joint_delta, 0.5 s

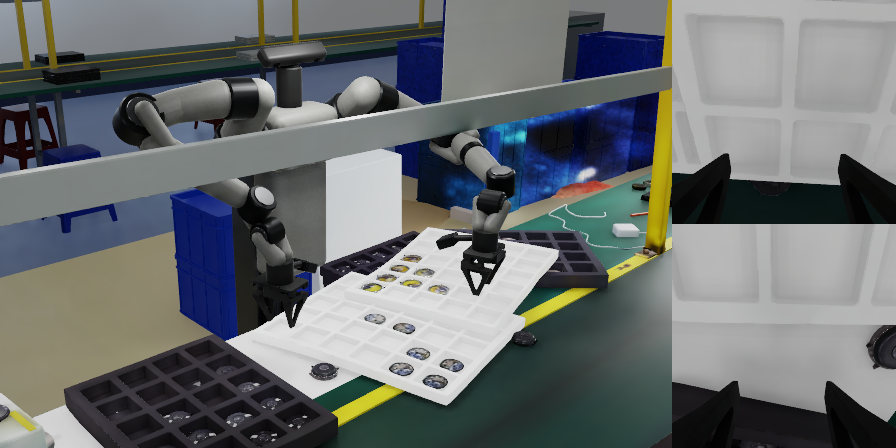R joints -58 90 -95 -143 -21 33 -49, 260 -224 91, -1 1 -100, 97 24 -1, 54. L joints -35 59 -39 -108 -36 -43 -79, 457 202 103, 0 0 -100, -29 96 0, 67. Torso joints 669. Base. Camera 1399 -1126 833, -69 64 -34, 68 73 0

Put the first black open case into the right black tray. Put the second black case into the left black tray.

R500500500500500500500499 L500500500500500500500501 B525503500
